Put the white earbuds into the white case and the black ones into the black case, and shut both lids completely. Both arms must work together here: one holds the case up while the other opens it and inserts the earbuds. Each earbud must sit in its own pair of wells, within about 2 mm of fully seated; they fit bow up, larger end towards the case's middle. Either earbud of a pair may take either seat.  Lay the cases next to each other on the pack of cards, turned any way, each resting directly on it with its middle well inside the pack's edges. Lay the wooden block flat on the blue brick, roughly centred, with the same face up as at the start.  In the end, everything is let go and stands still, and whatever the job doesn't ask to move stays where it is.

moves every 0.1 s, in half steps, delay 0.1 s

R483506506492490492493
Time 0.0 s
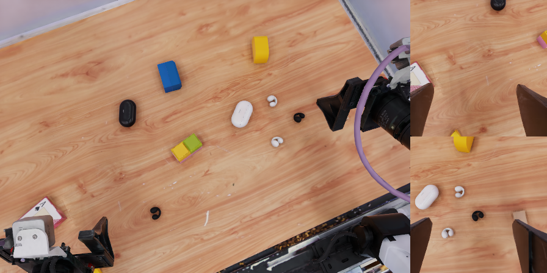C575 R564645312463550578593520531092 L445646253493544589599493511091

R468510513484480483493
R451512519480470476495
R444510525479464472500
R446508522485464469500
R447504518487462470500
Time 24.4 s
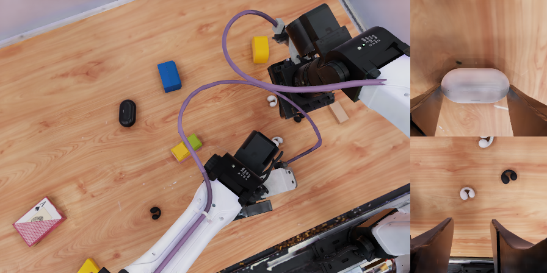C575 R543658308486596523593505537038 L514686268518598504527499404068

R498500500500500500482 L498498500500500500488
R498500500500500500492 L498498500500500500488
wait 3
L500468502
L503438505
L506410509
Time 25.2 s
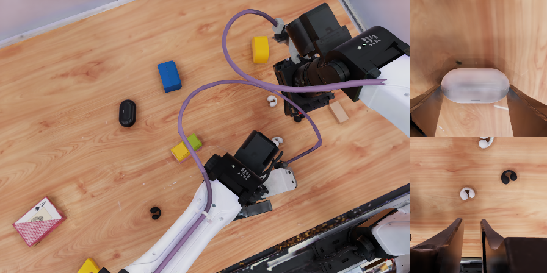C575 R543658308485596523593505537020 L514686268518598504527499404068

L509414512
L510412518510498498490
L506414517512496499490
L504416520514496499490
L515428540530492496490
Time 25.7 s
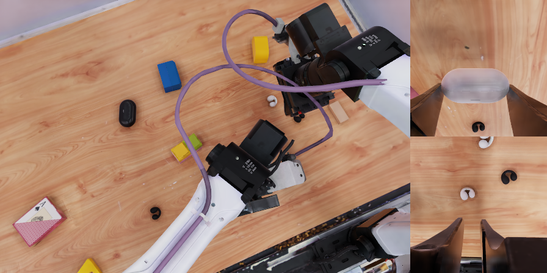C575 R543658308485596523593505537020 L516674270519598505527500404068

L519448551541488493490
R474488495493506506500 L521462559549484491490
R448474489488512509500 L527462566554482486490
R433468486486516511500 L528458570552482484490
R446480479488512509500 L531454577557480481490
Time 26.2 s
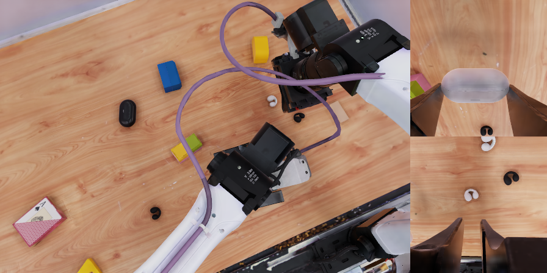C575 R540655310485596523594507534020 L518673275519596521530514406068

R472494475489508506500 L532454581561478478490
R491502479490504502500 L531454575564474474490
R495502485492502502500 L531446577567472471490
R495502489 L529436576568470467490
R494502491 L527426574572468464490
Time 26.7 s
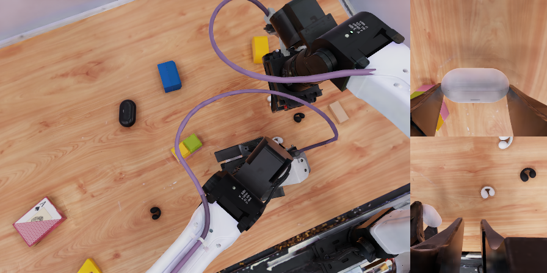C575 R536654308483597520595510529020 L520678282522586546540536415068

R494500493 L521420567571468460490
R495500495 L515414560571466458490
R495500497 L512408553570466454490
R498500498 L507402550567464452490
R471486490495504503500 L501398541565466451490
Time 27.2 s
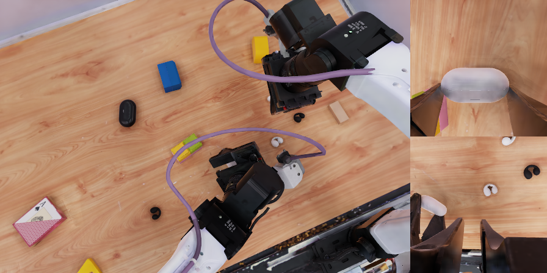C575 R535654307483597518595512529020 L518678285524569568553550431068

R447472483490512508500 L496394538561466452490
R434466480486516509500 L495394532556470455490
R432466470482520510500 L491392526551470454490
R434468461477524507500 L488394521551470452490
R442472460477524505500 L485400516547472455490
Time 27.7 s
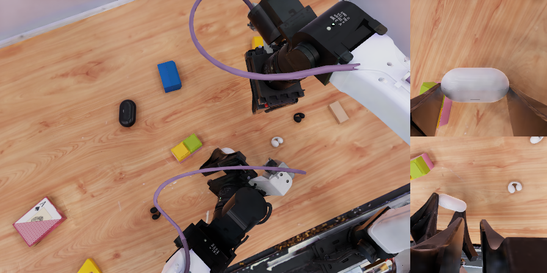C575 R524648305478597514596518523020 L515674285524548584567554450068

R439472454475526506500 L478402511547472453490
R440472450472528504500 L473402506545472453490
R442474451474526502500 L472402504543472454490
R437486448474526502500 L467398501544472449490
R439500444473526500500 L465398498546472447490
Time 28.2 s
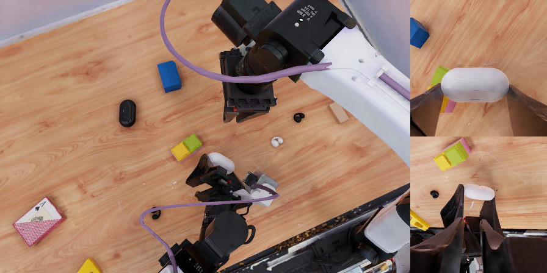C575 R510642298475597505596525509020 L509671283520532593579551466068

R448508448475524499500 L464404496542474450490
R461530462483518498500 L454404498544472447490
R476544477489514498500 L451404501545472443490
R489544488496510499500 L457410501540476448490
R495536495498506498500 L470424521533480456490
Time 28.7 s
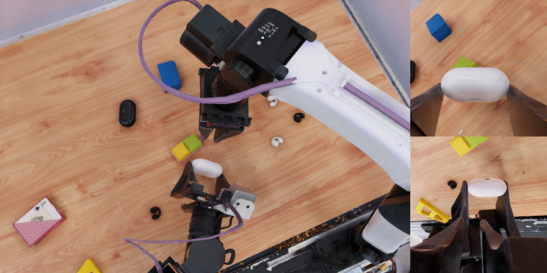C575 R502645290476597496597524496020 L501666279514514598589541481068

R496516501 L484436538525484466490
R497506503 L488452546520486471490
R500506502 L490466547516488478490
R502506500 L496466546514490479490
R502506500 L501462543516492480490
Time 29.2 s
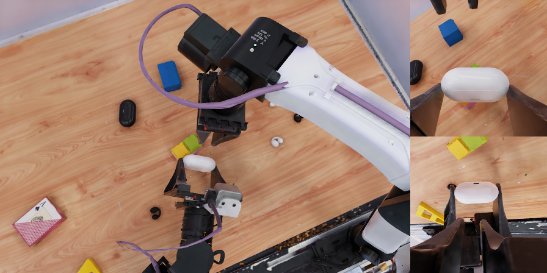C575 R501648289475597496597524494020 L498664282509507599593534489068

R504506499 L503460540516494480490
R504504499 L503462540516494480490
L503464540514494481490
L504460536514494481490
R502496500 L503458530514496481490
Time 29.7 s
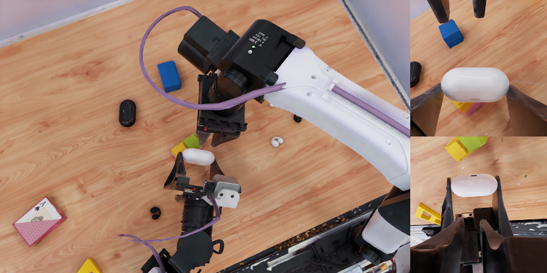C575 R501649289476597496597524494020 L498665285508506599594533490068

R502496500 L503458524515496482490
R502496500 L503458522515496482490
R502494500 L501458522515494482490
R502494500 L501460522513494483490
R502494500 L500464520511494485490
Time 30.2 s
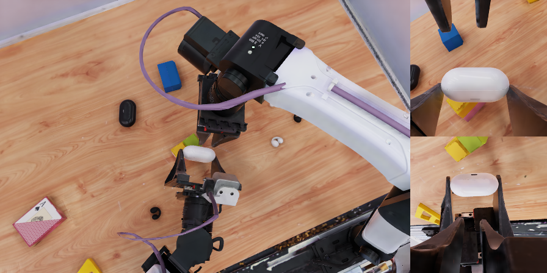C575 R501649289476597496597524494020 L498664287509504600595531490068

R502496500 L499474513508496490490
L497488505505496495490
L498496500
hold
hold
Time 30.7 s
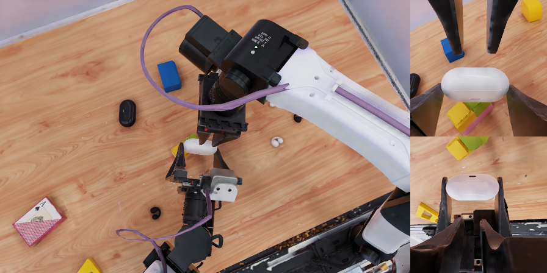C575 R501648289475597496597525494020 L499660289507498600596526493068

hold
hold
L500504500
L502504500
L502504500
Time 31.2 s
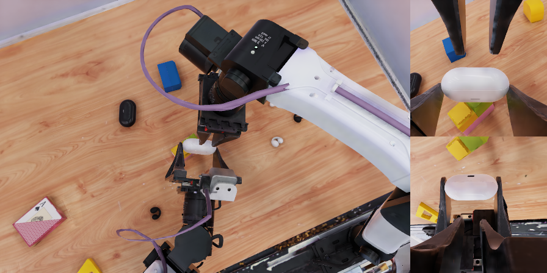C575 R501648289475597496597525494020 L498660289506498600597525494068

hold
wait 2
R495518485
R490532472500498502500
R484540465
R477530470503498505500
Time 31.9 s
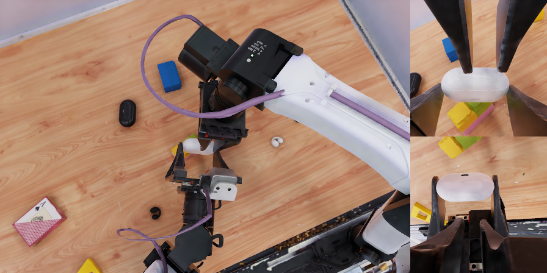C575 R502652286478597494597522495020 L498660289506498600597525494068

R472520492506500509500
R474518504506502509500
R480518511506502507500
R482516510505502505500
R484516510505502505500
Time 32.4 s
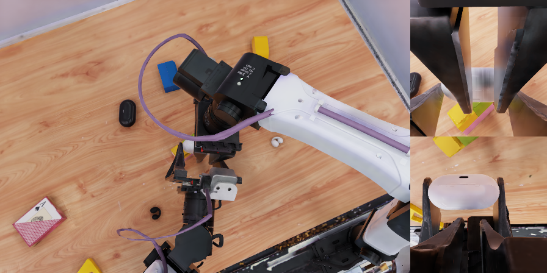C575 R499658282476597494597524496020 L498660289506499600596526494068

R485514507
R488516511
R487512517
R489510515
R491510514
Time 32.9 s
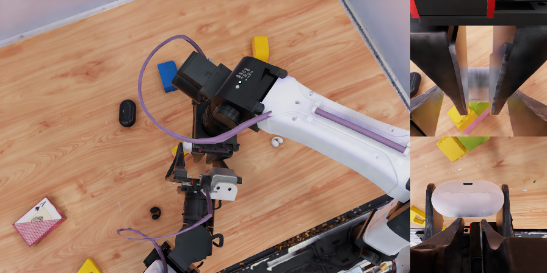C575 R498659283474597495597526497020 L498660289506499600596526494068

R492512512
R494512511
R494512511
R496512511
R496512511
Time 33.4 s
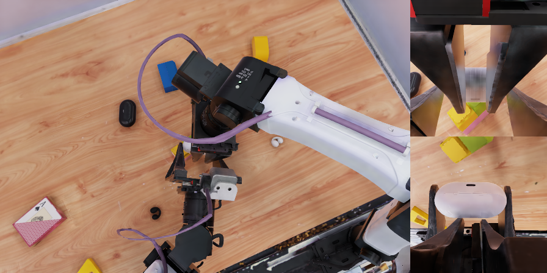C575 R498659283473596496596526497020 L498660289506499600596526494068

R498512509
R500510508
R501504506
R499500506 L500496500
L500494500
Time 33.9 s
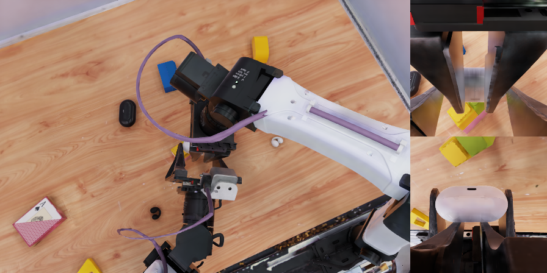C575 R497660284474597496597526497020 L498661289506500600596527494068

L500494500
L500494500
L500494500
L500494500
L500494500
L500494500
L500494500
L500494500
L500494500
L500496500
L500496500
L500496500
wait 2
R504498507
R505494513
R506490517
R509488523
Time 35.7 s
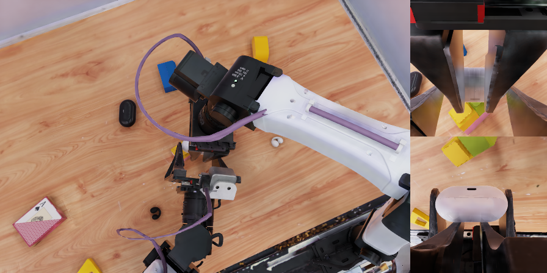C575 R497660284474596496597526497020 L498660289506499600596526495068

R510488526
R510486528 L500504498
R510488526 L502504498
R511490522 L502504498
R512488516 L502504498
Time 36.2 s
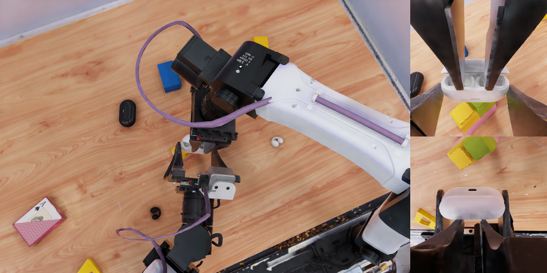C575 R497656288473596497596527496020 L497660289505498600597526496068

R514484509 L502504498
R514474489495496497500 L502506498
R516464470493494497500 L502508498
R513470466491494498500 L502508498
R514478470490496500500 L502508498
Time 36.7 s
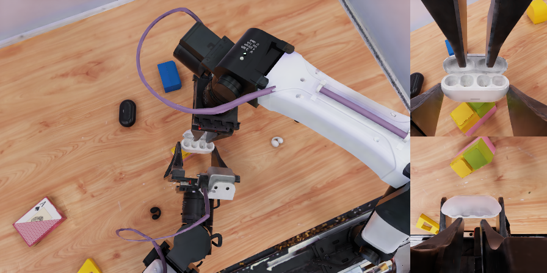C575 R499654292475597501597525495020 L497659289505498600597525496068

R510480471492496502500 L502508498
R507482474492496502500 L502506498
R507482474493494504500 L500506498
R507482474493494504500 L500506498
R505482476493496504500 L500506498
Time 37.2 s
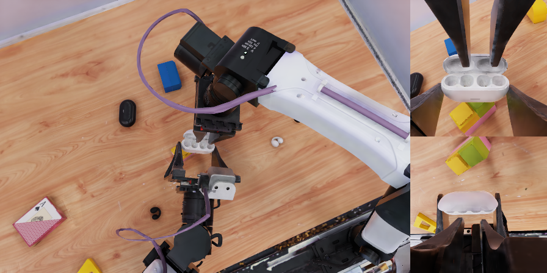C575 R500654291477597500597523495020 L497659289505498600597525495068

R502482479495496505500
R500484484495496505500
R497490488
R498498492
R497504497
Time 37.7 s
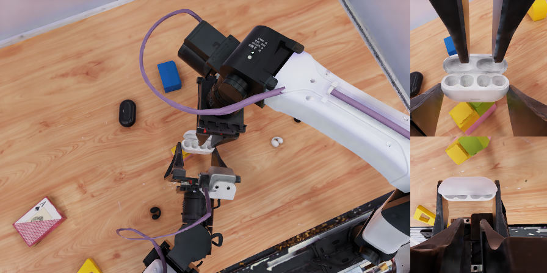C575 R500651289475597497597525496020 L497660289505499600596526495068

R498506498
R498506500
R498506500
R498506502
R498506502
R498506502
R498506502
R498506502
R498504502
R498504502
R498504502
R498504502
R498504502
R503486505502502500521
R508466508502502500521
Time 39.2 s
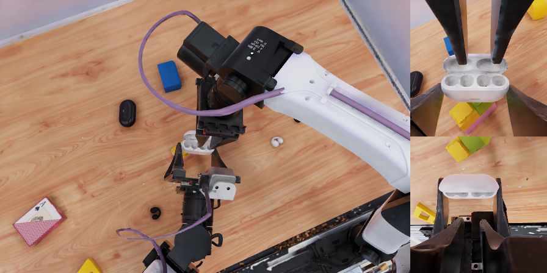C575 R500651289475597496597525497025 L497660289506499600596526495068

R523462520502486502516
R539466528503472503500
R555490535503458503500
R562510538503450503500
R556518533503444505500
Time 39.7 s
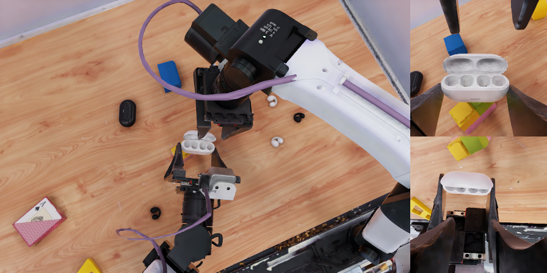C575 R504647293473596496596527508041 L497660289506499600596526495068

R552522530504440509500
R551526528505440511500
R553532527505440511500
R550534530507440513500
R546534533508440517500
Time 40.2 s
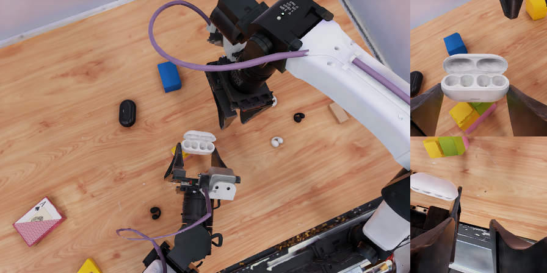C575 R514651299471595491586530542041 L497660289506499600596526495068

R542536534510442518500
R542536534511442520500
R540536534511442522500
R538534535511442524500
R538536535514442526500
